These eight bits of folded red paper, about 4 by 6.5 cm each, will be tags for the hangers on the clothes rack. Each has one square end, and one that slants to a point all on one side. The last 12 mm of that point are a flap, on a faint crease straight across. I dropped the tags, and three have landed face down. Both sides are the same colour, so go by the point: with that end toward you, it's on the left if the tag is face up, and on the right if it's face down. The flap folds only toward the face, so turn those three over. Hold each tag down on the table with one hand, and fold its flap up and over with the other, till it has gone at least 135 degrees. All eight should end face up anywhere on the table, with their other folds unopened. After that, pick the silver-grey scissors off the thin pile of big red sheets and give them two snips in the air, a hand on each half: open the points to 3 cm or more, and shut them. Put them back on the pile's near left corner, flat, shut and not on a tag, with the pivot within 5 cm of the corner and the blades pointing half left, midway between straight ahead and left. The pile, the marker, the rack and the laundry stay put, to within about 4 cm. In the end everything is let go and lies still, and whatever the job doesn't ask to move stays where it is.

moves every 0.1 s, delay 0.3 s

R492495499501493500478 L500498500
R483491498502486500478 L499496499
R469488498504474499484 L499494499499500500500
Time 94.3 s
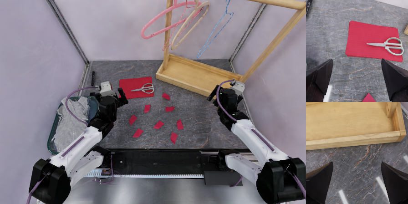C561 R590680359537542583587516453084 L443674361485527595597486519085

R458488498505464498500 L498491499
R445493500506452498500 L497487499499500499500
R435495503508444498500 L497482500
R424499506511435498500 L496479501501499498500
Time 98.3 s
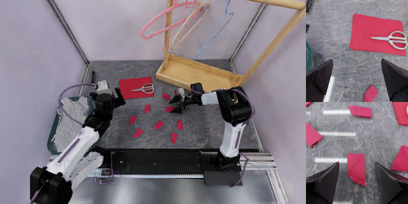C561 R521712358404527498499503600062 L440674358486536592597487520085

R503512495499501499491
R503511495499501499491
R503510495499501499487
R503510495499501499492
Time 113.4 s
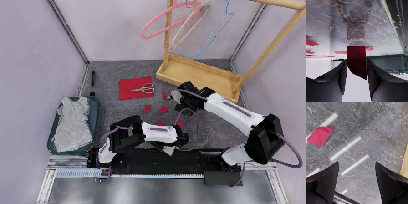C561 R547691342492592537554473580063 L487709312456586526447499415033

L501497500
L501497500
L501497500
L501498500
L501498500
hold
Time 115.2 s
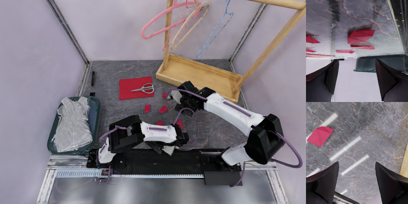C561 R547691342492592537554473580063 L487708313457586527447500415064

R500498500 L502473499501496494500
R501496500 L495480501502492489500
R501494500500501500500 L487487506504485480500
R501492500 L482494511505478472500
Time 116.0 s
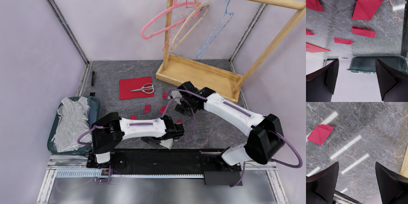C561 R548691341493593536554473580063 L482698316470591527460514409064

R498486506503504505500 L496507531512463439500
R498486506504505505500 L500506534514463437500
R498488505504505505500 L504504536514466438500
R498489505504505505500 L506501537515468439500
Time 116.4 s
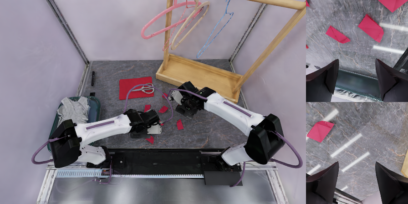C561 R549691341494594535554474580063 L468699322502595533505532406064

R498491505504505505500 L510497537514473444500
R498493504504505505500 L511493536515477448500
R498495504504504505500 L515491532514484456500
R498496504504504505500 L515490528513489463500
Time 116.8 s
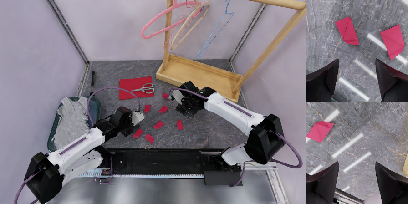C561 R550691341494594534556475579063 L458705328530580553559528424064

R497495505504504505500 L518488523512496473500
R496493506505503505500 L519487519510500481500
R495492506505503505500 L519488515508503487500
R496492506505503505500 L516490512507503491500
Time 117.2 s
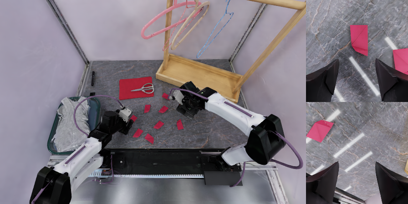C561 R550692340494594534557475578063 L456710334540562567582508443064

R496492506505503504500 L513491509506503493500
R496493505504502504500 L511492507505502494500
R497496504503502503500 L511491507504502494500
R499499502 L511492506504502494500
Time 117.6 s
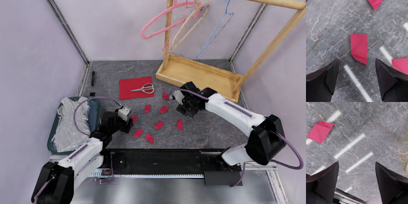C561 R550692341493593535558475577063 L458710336544556570583504444064

L510493505503503495500
L510493504503503495500
L509493504502503496500
L507493504503502496500
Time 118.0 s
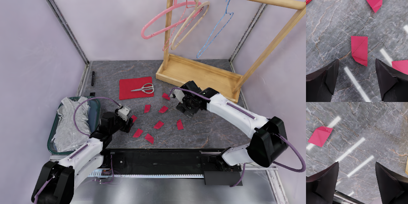C561 R549690342491592539561475575063 L458709337545554571583504445064

L505495503502501498500
L503496503
L501498501
hold
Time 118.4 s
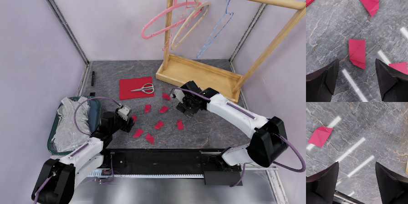C561 R549690342491592539561475575063 L460708338548552571582501443064

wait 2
L502505504500501500500
L503510507500502500500
L503513507
L502511506
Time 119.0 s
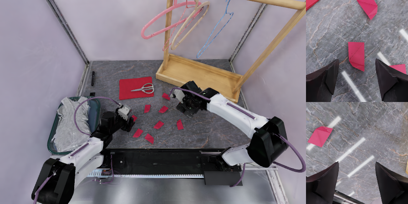C561 R549690342491592539561475575063 L461708338548551571582501443064

L502505505505501499500
L501501506506501499500
L500504504505501500500
L499505503504501500500
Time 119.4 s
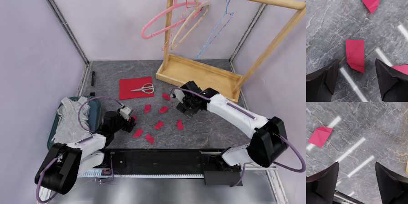C561 R549690342491592539561475575063 L461713338549555568582499442064

L499506500502501501495
L498506499501501501495
L498505497501501501491
L497505497500500501494
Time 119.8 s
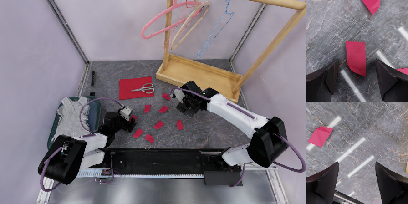C561 R549690342491592539561475575063 L462715340549552570582500442063

L498505496500501501489
L498505496499500501492
L497505496499500501487
L498505496499500501492
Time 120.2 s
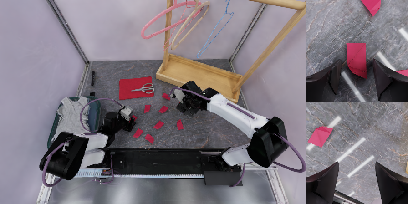C561 R549690342491592539561475575063 L462715340550551570581501442053

L497505496499500501482
L499505496499501501487
L498504496498500501491
L499503497498500501494
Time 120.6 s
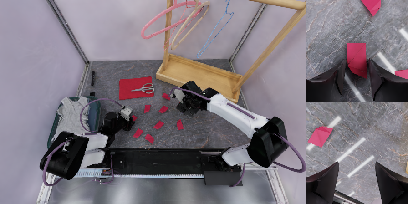C561 R549690342491592539561475575063 L462715340550550571582501442038

L499484498498500501494
L500466499499501501494
L499462501498501505504
L500464505498502508500
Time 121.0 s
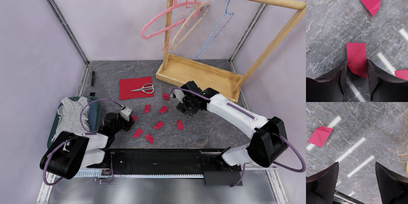C561 R549690342491592539561475575063 L462715340550550571581501442033

L497482501491503517500
L494491498488503523500
L491487500489506530500
L489482504491507534500
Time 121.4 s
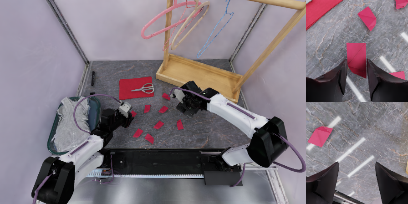C561 R549690342491592539561475575063 L462703342550549572580504441033

L486483505491511541500
L484485504490514545500
L481488504489519550500
L479489504488522553500
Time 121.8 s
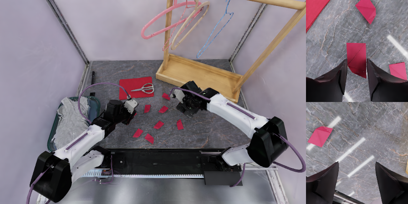C561 R549690342491592539561475575063 L463699342541568561573517433033

L477491503488527555500
L476492503487530556500
L475494503487533555500
L476495505487534554500
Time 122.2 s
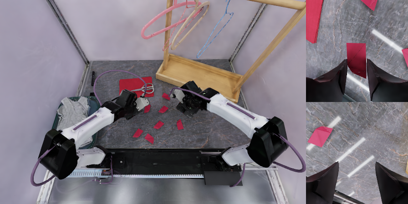C561 R549690342491592539561475575063 L462696345518587546546534418033

L478496506488535551500
L480496507488534548500
L483495509490532542500
L485494510491529538500
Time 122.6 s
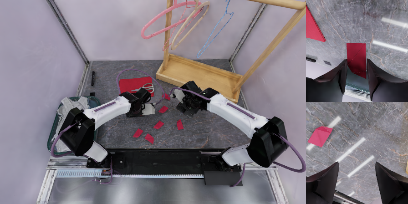C561 R549690342491592539561475575063 L460698346490594533506533406033

L488494511493525531500
L491495511495521527500
L494498509497515519500
L495500507499510514500
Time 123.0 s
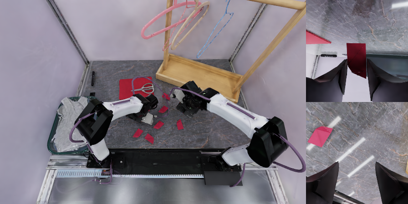C561 R549690342491592539561475575063 L456703347461588528463513408033

L496501506501506509500
L496502504502504507500
L495499503502503506500
L496496502502503506500
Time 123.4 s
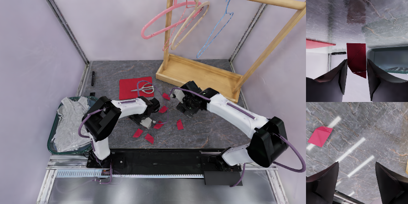C561 R549690342491592539561475575063 L456706348453583529450502413033

L496493502501502506500
L496493502501502506500
L495493502501502506500
L495492502501502506500
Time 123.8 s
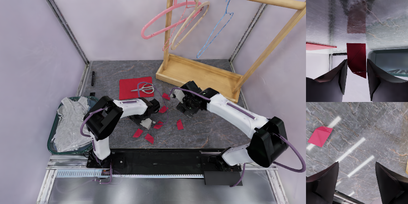C561 R549690342491592539561475575063 L456708349453583530449502414033

L496492501501502505500
L497494500500502504500
L498495499500501503500
L499497500
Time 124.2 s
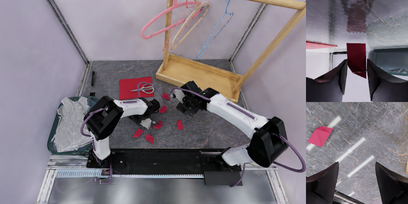C561 R549690342491592539561475575063 L455707349452582531449502414033

L499498500
hold
hold
hold
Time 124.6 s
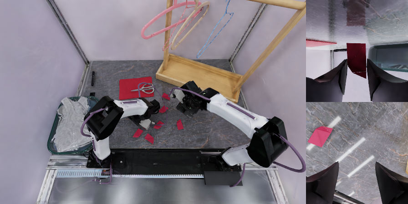C561 R549690342491592539561475575063 L454706349449580532447500415033

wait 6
L501502501
L501505501
L501505501500500499514
L501505501500500499511
L501505500500500500509
L501504500
